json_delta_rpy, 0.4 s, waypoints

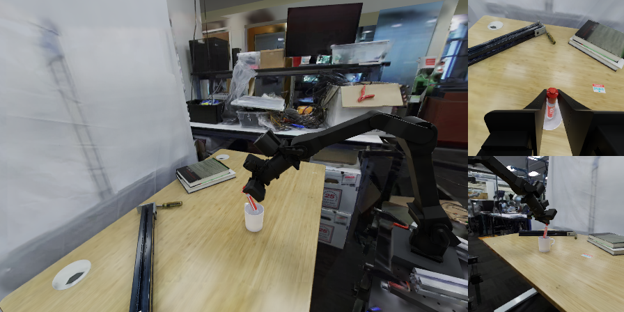R 504 180 169, 65 22 -72, 36 -93 4, 14. Camera 181 636 545, 58 -71 -40, -78 -62 -4

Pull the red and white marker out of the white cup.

{"arm": {"position": {"x": -7.5, "y": -3.7, "z": 49.4}, "rotation": {"roll": 4.9, "pitch": -10.7, "yaw": -0.4}, "grip": 0.09}}
